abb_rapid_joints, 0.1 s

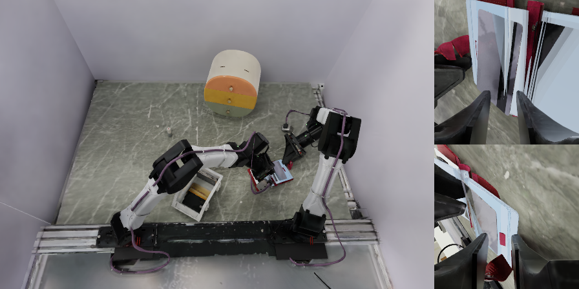R joints -17 136 93 -85 -39 -50, 289 -304 21, -26 75 -61, 19 -58 -79, 24. L joints -60 135 96 -10 30 96, 257 -236 26, -14 -75 -64, -30 65 -70, 23. Camera -175 35 938, 51 -5 -86, -3 -100 4
T_ROB_R: MoveAbsJ [-17.0,135.8,92.6,-84.7,-39.5,-49.7], vmax, fine, tool0;
T_ROB_R: g_MoveTo 23.8;
T_ROB_L: MoveAbsJ [-59.6,135.2,96.5,-9.8,30.0,95.7], vmax, fine, tool0;
T_ROB_L: g_MoveTo 22.6;

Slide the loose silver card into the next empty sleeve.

T_ROB_R: g_MoveTo 24.5;
T_ROB_L: MoveAbsJ [-60.5,137.4,105.1,-20.5,30.1,99.1], vmax, fine, tool0;
T_ROB_L: g_MoveTo 23.5;
